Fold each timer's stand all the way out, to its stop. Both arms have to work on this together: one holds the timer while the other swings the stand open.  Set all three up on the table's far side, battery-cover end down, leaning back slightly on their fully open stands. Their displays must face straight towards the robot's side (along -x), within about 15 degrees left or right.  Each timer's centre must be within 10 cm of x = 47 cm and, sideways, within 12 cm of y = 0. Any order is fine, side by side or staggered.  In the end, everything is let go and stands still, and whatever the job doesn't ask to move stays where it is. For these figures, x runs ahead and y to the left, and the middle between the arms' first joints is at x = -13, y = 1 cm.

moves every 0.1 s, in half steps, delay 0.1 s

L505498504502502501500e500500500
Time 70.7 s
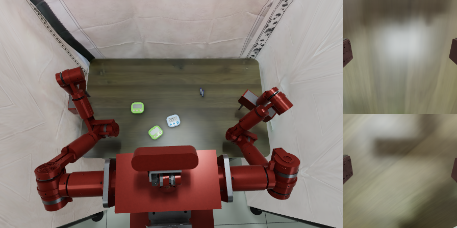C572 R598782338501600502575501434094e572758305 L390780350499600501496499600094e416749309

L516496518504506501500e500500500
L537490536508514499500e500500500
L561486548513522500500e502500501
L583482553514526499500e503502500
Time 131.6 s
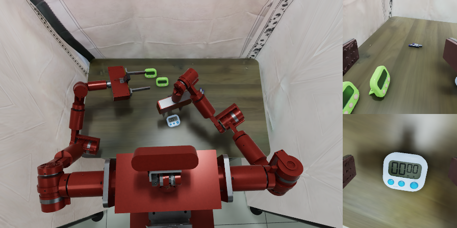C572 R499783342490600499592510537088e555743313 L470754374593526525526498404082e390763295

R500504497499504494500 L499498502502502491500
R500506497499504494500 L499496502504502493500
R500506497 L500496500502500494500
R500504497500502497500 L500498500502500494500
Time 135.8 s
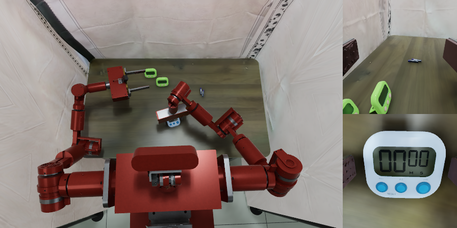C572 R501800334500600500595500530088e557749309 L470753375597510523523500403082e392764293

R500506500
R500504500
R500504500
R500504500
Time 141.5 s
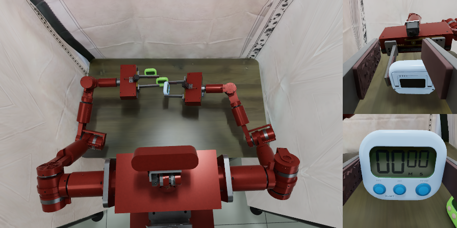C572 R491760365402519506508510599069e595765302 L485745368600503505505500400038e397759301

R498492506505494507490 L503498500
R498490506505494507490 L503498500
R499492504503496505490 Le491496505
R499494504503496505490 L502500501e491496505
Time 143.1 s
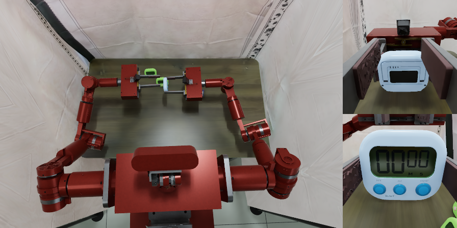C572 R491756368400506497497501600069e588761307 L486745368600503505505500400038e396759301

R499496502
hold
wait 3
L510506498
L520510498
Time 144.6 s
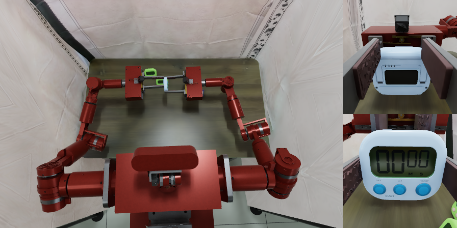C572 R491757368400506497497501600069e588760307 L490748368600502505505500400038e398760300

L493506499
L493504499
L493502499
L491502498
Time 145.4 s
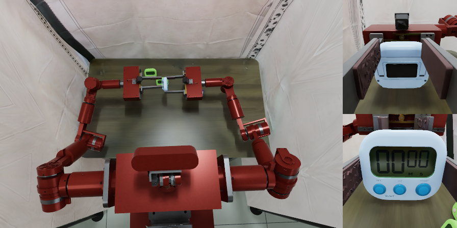C572 R491756368400505496496501600069e588760307 L488748368600502505505500400038e396760300

L503478500
L500488500
hold
hold
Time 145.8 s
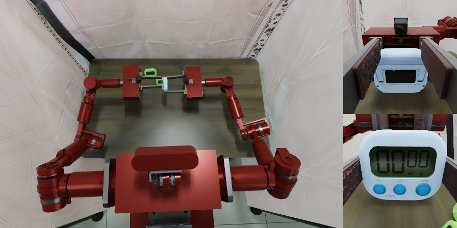C572 R491756368400505496496501600069e588760307 L488746367600503505505500400038e396759301

hold
L507504501
L514508501
L510516500
L503522500
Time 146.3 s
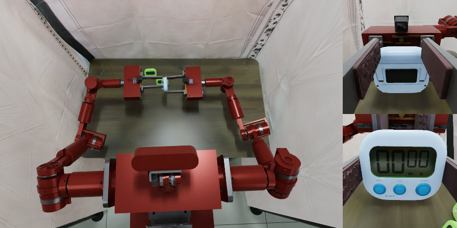C572 R491756368400505496496501600069e588760307 L489747368600503505505500400038e397760301

L493516499
L487512500
L483512499
L480514499
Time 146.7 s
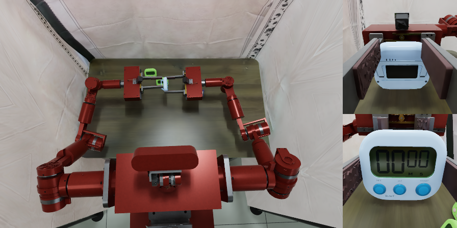C572 R491756368400505497497501600069e588760307 L487749368600502505505500400038e396760300

L480522499
L484524500
L492526501
L497524500
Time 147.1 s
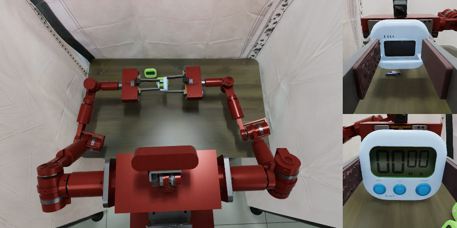C572 R491756368400505497497501600069e588760307 L485755367600503504504500400038e395761299

L498514499
L501510498
L506514499
L506512499
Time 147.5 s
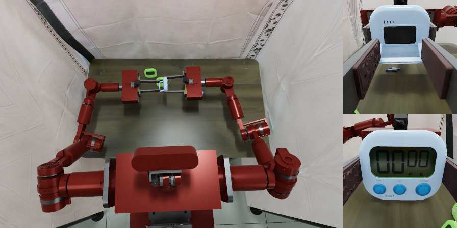C572 R491756368400505497497501600069e588760307 L485758367600503504504500400038e395761299

L503508500
L494494501
L487482500
L484478500
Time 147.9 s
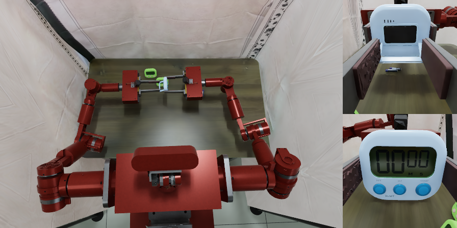C572 R490756368400505497497501600069e588760307 L484757367600503505505500400038e395761298

L482482500
L478484498
L477482499
L483486499
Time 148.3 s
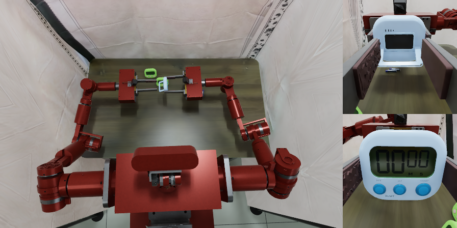C572 R490756368400505497497501600069e588760307 L480753367600503504504500400038e392761298

L493494499
hold
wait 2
R504506508495514496490
R506512515491528492490
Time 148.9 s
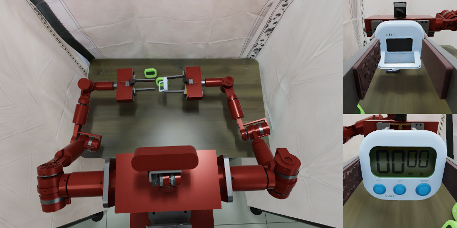C572 R490755368400505500500502600069e589762305 L479752367600503504504500400038e391760298

R506518515490532490490
R507518516489532488490
R506516518490534490490
R506516518492534488490
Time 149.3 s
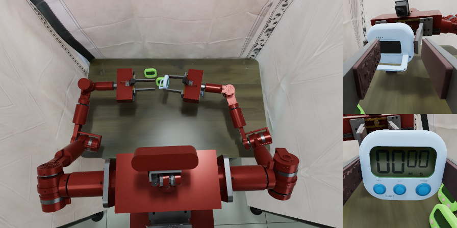C572 R491758373404514524525509596069e592767296 L479752367600503504504500400038e391760298

R507516519493534486490
R508514522495534488490e489514470
R508516522495534488490e477514471
R509516520495534488490
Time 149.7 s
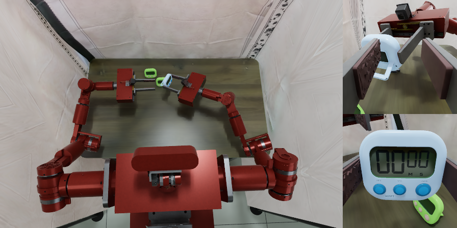C572 R493762377415525546550511586069e591771290 L479752367600503504504500400038e391760298

R511516522495532488490
R512516523496530489490
R508512515498520493490
R508512512498520493490
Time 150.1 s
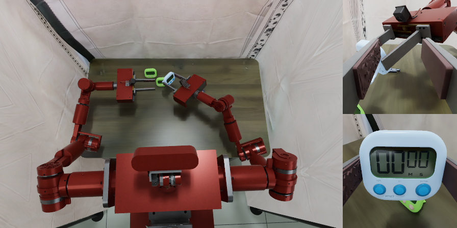C572 R496765381428533561567509574069e584772284 L479752367600503504504500400038e391760298

R513516516498526493490
R510514513499520494490
R511516512499520494490
R514518514498522493490
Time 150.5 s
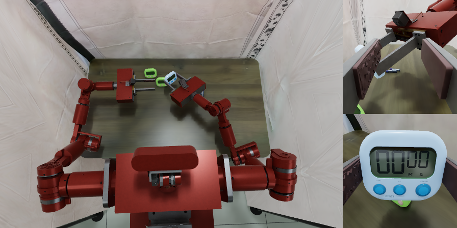C572 R498768385441536572579506561069e576773279 L479752367600503504504500400038e391760298

R513520513499522492490
R514520514501522493490
R514520511501522496490e483500483
R514522511501520496490e490500490
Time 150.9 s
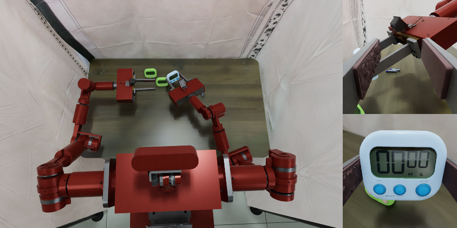C572 R501772388455538581588503547069e569772274 L479752367600503504504500400038e391760298

R511516509502514494490
R514518509503516497490
R514522509501516498490
R515524507503516497490e497500495
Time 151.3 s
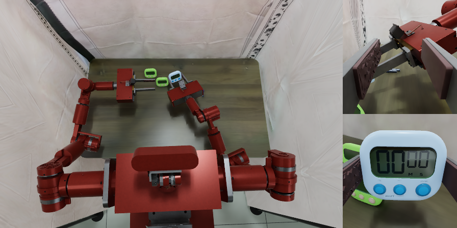C572 R504776390466538586593500537069e566772271 L479752367600503504504500400038e391760298

R515522507504518498490e500500500
R511514506503510497490
R509514505501510498490
R512520505503514500490
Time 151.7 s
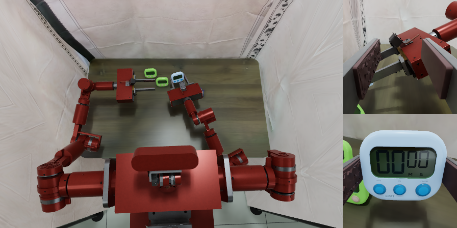C572 R507779392476537590596498527069e564772270 L479752367600503504504500400038e391760298

R510526503504514498490e500500497
R510524503504512498490e509504508
R513518506505512497490
R507512504503508500490
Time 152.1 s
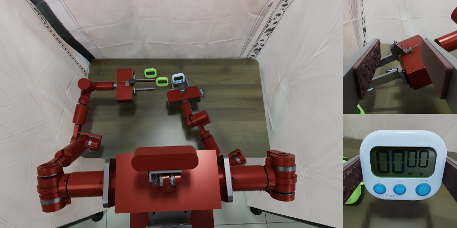C572 R510785393486534593599497516069e563772269 L479752367600503504504500400038e391760298

R503512500502506501490e510502510
R504516501503508503490e516504516
R506516502506508499490
R506514502503508500490
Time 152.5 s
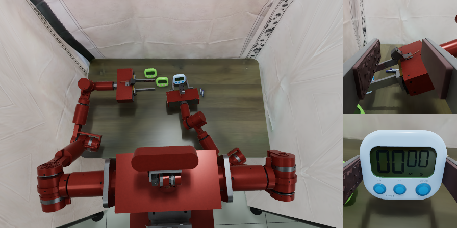C572 R511788393491532594599498511069e563772270 L479752367600503504504500400038e391760298

R506514499503506500490
R503510500503506500490e514502517
R503510500502506501490e520504527
R506508502503504500490
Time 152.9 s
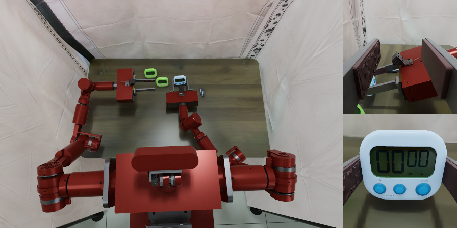C572 R510790392494531595600500506069e563772271 L479752367600503504504500400038e391760298

R504508501503504500490
R502506501
R500506500e513502519
R500506500e518502522
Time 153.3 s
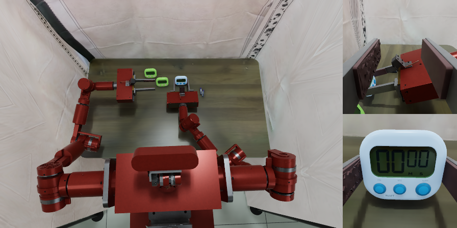C572 R511791392496529595600500504069e565772273 L479752367600503504504500400038e391760298

R500504503
R500506500
R500506500
R500504500e512500517
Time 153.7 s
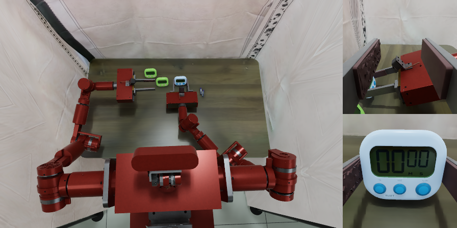C572 R511793393496530595600500504069e567772276 L479752367600503504504500400038e391760298

R500506500e515500520
R502504501
R500504500
R500506500
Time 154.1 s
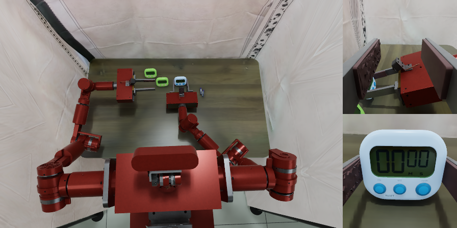C572 R511794393496530595600500504069e568772278 L479752367600503504504500400038e391760298

R500506500
R500504500e512498517
R500504500e513498521
R502504501
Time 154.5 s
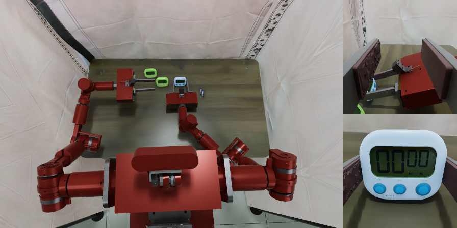C572 R511795392496530595600499504069e569772279 L479752367600503504504500400038e391760298

hold
hold
hold
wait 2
R500500500500502500514
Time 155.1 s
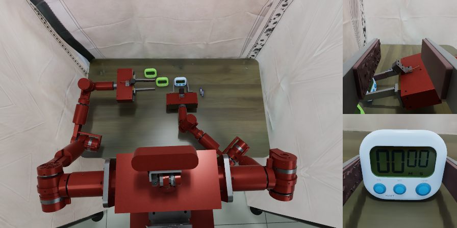C572 R511795392496530595600500504069e570772280 L479752367600503504504500400038e391760298

R500500500500502500514
R500500500500500500507
hold
hold
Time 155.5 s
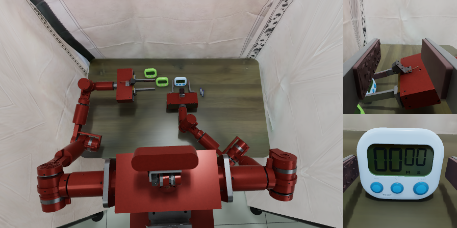C572 R512795393497530595600499503082e570772280 L479752367600503504504500400038e391760298

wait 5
R500494490
R501486480
R501484477
R501484477
R501484477500498500500e518506497
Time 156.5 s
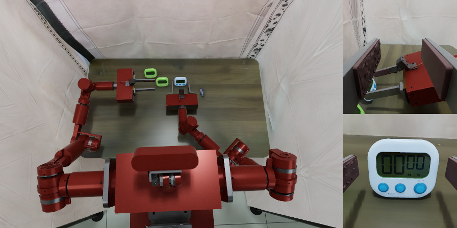C572 R512791389497529596600499504082e571773278 L479752367600503504504500400038e391760298

R501490483e520504504
R507488485500494500500
R510482485500492500500
R514484483500490500500
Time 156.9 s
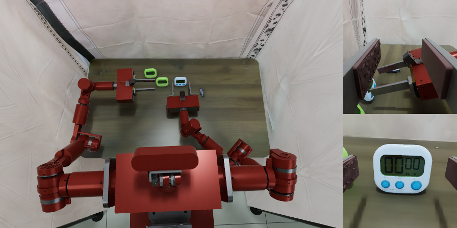C572 R512788385493529595600499508082e576774277 L479752367600503504504500400038e391760298

R513482485500490500500
R514484483500490500500
R511482483500490500500
R509490492
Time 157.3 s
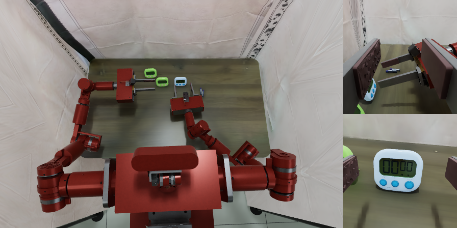C572 R515784381485529595599499516082e583776276 L479752367600503504504500400038e391760298

R504498498
hold
hold
hold
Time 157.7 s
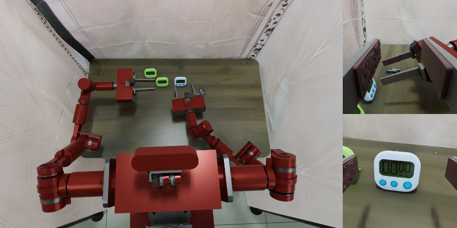C572 R515783381485529595599499516082e585776275 L479752367600503504504500400038e391760298

hold
hold
hold
hold
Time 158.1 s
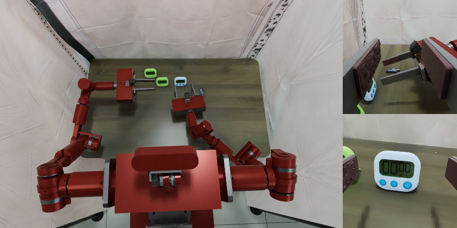C572 R515783381485529595599499516082e585776275 L479752367600503504504500400038e391760298

hold
hold
hold
hold
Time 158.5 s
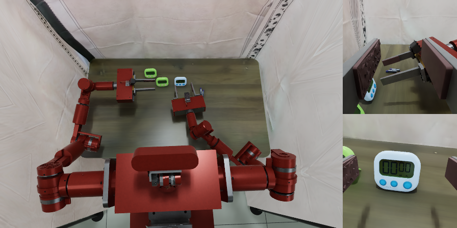C572 R515783381485529595599499516082e585776275 L479752367600503504504500400038e391760298

hold
hold
hold
hold
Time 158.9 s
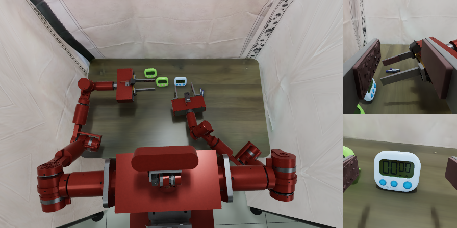C572 R515783381485529595599499516082e585776275 L479752367600503504504500400038e391760298

done
